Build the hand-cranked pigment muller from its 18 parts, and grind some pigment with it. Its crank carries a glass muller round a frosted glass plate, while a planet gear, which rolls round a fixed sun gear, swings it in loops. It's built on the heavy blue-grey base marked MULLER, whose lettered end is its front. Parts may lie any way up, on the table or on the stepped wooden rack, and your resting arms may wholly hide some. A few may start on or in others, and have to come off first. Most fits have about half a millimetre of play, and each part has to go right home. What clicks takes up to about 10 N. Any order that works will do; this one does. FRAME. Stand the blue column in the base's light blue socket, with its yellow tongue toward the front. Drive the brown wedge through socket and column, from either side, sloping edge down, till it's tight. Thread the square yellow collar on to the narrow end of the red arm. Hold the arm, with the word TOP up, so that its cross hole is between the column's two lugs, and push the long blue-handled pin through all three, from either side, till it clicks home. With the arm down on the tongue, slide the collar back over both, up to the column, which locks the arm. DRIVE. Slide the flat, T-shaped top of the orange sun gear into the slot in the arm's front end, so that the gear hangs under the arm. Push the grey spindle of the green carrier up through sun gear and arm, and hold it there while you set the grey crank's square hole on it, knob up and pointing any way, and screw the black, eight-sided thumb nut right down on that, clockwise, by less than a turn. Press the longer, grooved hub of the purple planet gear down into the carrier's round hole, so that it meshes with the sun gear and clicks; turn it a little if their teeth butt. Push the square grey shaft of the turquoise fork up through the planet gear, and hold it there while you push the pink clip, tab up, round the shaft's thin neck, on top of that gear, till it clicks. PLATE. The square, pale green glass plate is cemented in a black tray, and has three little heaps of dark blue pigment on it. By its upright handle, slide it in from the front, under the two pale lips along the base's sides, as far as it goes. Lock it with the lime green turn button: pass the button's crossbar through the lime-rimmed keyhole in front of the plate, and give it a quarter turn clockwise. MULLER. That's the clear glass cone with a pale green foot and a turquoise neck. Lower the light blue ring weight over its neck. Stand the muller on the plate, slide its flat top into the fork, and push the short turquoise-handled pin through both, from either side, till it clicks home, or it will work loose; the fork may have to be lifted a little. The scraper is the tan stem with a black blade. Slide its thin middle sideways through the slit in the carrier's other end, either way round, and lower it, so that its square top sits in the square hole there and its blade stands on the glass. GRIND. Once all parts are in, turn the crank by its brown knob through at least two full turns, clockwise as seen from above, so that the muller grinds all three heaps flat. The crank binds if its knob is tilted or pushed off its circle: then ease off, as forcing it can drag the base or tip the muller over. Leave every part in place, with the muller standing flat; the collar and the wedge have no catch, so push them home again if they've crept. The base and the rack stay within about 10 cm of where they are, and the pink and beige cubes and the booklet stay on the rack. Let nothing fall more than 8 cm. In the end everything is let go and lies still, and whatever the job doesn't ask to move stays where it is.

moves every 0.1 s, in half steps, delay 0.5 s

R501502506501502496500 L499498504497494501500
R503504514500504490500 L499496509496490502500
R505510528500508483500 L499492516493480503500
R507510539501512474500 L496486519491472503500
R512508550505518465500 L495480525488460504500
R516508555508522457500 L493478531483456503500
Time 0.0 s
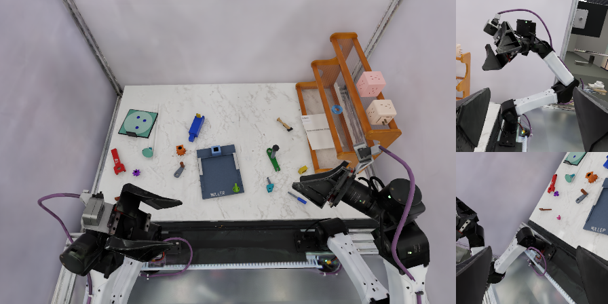C561 R542644309420505560543574551086 L471632281585448506498484401086

R528508575511534452500 L489480544478454504500
R543512596514546449500 L487486557472454505500
R543514593512542448500 L479496580464456509500
R537514579510534446500 L471508604458456512500
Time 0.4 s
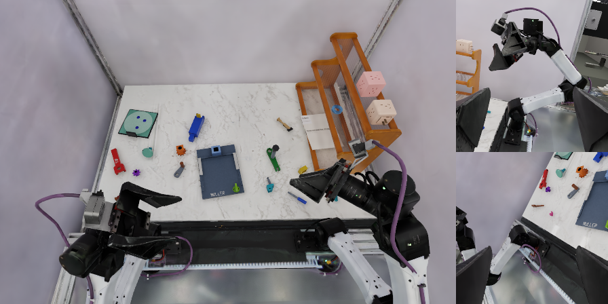C561 R541648312420515558549573548086 L472631285585451518510480402086

R534510570510528446500 L461530619454458517500
R535506568512526448500 L454552619455458522500
R532498549512520462500 L464550587469464520500
R532498549512520462500 L471534560483454515500
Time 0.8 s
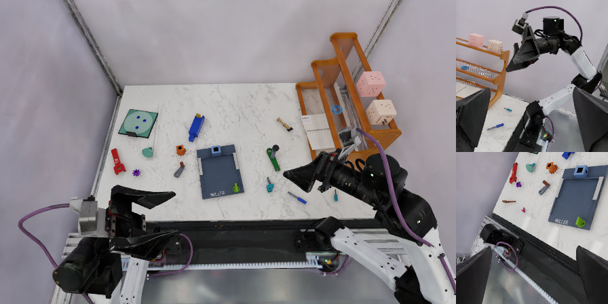C561 R543651322434532568570559540086 L470627287581455539531475408086

R531494551512520462500 L475516539494442508500
R529492557511520456500 L482500519501440506500
R528498565510522454500 L495492489505452503500
R528498558509520455500 L508494474502466504500
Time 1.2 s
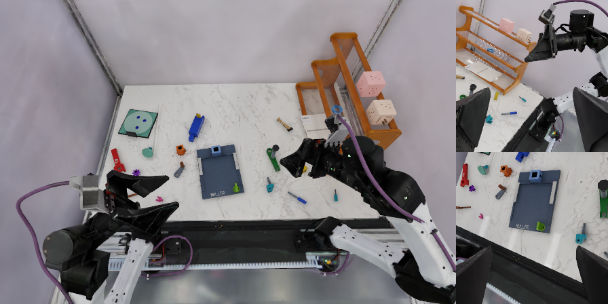C561 R545656333452547574586540531086 L466631301578472556543459419086

R531494551510518461500 L510500478499470504500
R529484535512514469500 L497520505487476508500
R527476524513512478500 L482540529478478511500
R523472516513508485500 L480542532476486513500
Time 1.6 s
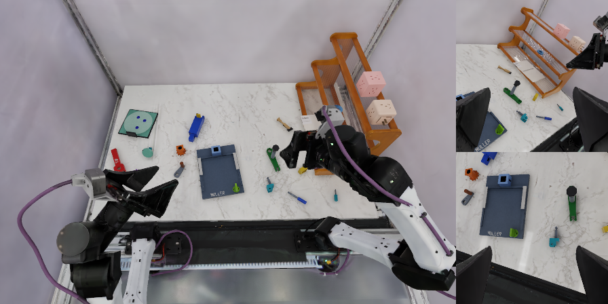C561 R546659340468555577594522524086 L460635310551478583572459445086

R518474510511506491500 L470546547474496516500
R514474505509504494500 L463546557472502519500
R512474504509502497500 L465540554477506518500
R510474502509502497500 L464538555477506518500
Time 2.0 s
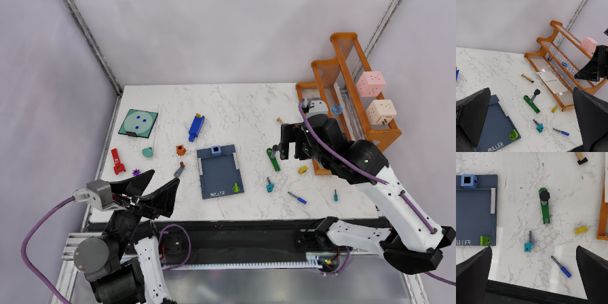C561 R548662347483560578598506517086 L459637310536481592582459460086

R510474502509502497500 L461536556480506518500
R508476503508502498500 L462530551483502517500
R504484501 L460526550484496516500
R503494499 L452518555489474516500
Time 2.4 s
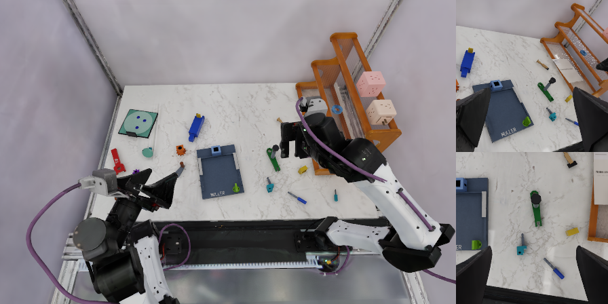C561 R549662348486560579599503516086 L455643317537497593585459466086

L449508550494464513500
L457498538500468507500
L472490522504480505500
L485484511506490502500
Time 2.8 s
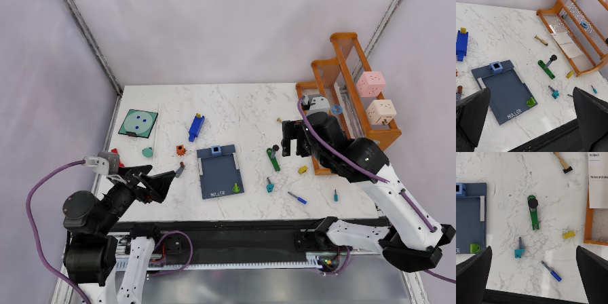C561 R550659349487557581599501515086 L455649320552510585581461456086

L492482509507494500500
L494482508507496500500
L498482506506498499500
L501482503
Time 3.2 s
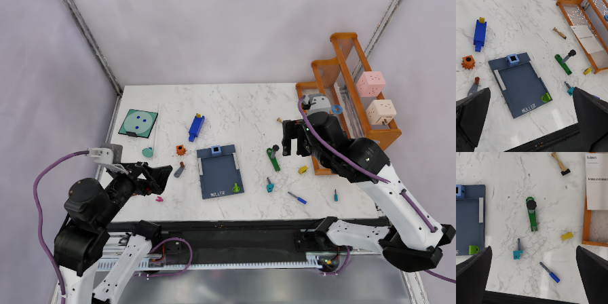C561 R550659349488556582599500515086 L450652325539517590588463469086

L503482502506502499500
L503484502506502499500
L502490501
L500494500
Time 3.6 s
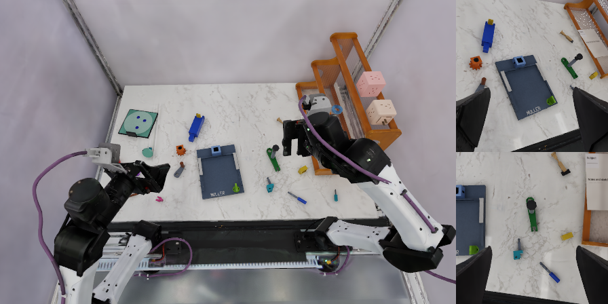C561 R550659349487556582599501515086 L448652326535517592589464472086

hold
hold
hold
hold
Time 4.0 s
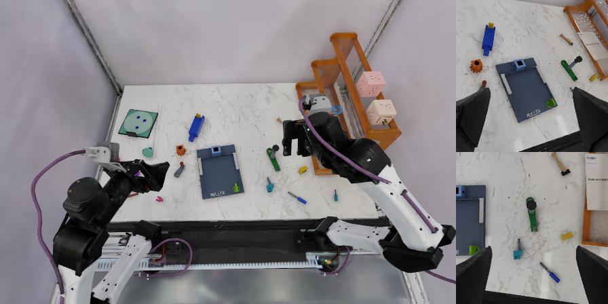C561 R550659349487556582599501515086 L448650327536515592589464471086

L495506507495498504500
L490508515493496507500
L481514528486492517500
L469526537478490524500
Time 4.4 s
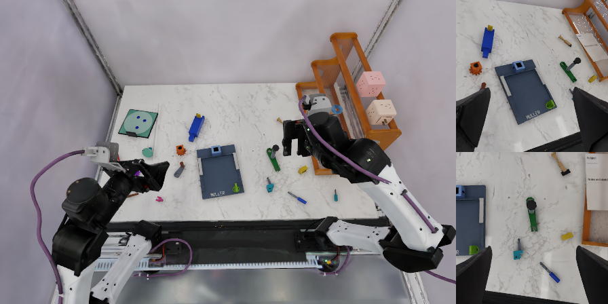C561 R550659349487556582599501515086 L448650327536515592589465471086

L462534547469490530500
L474544545463500533500
L505540521470516523500
L496538517471508524500
L476532513476496525500
L471524514479492527500
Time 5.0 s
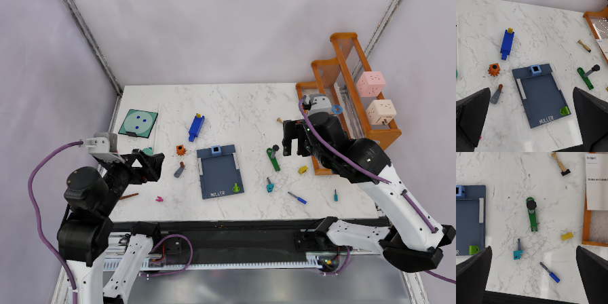C561 R550659349487556582599501515086 L439650334517523596596472490086

L476524510482492519500
L478528507483492517500
L479522502484494516500
L480514501487494515500
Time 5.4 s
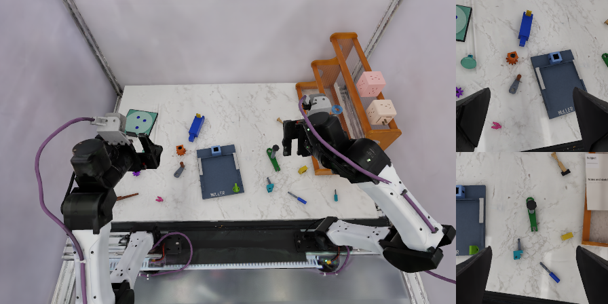C561 R550659349487556582599501515086 L439653340519539590598482487086

L482514502486494513500
L484518499488494511500
L486518495489496509500
L486514495489496509500
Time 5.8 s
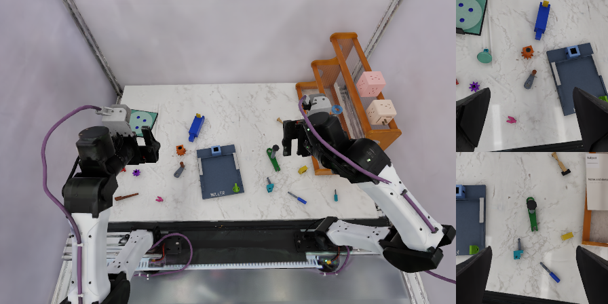C561 R550659349487556582599501515086 L436656345512547587599490492086

L489512495489496509500
L491510492491498506500
L494510488492498504500
L495508482493500503500
